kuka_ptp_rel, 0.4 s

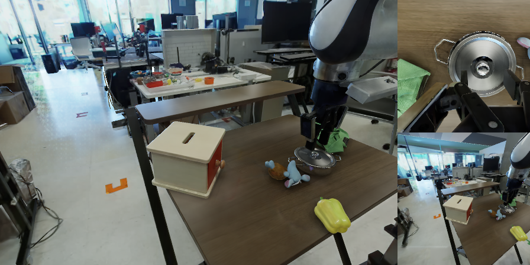R joints 14 42 -12 -112 17 152 -19, 603 8 72, 0 -1 -100, -14 99 -1, 50. Camera 264 457 356, 84 -30 -46, -35 -94 -2

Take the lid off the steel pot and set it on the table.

PTP_REL {A1 -0.51, A2 1.33, A3 0.70, A4 -0.25, A5 0.38, A6 1.66, A7 -0.39}
GRIP(50.3)
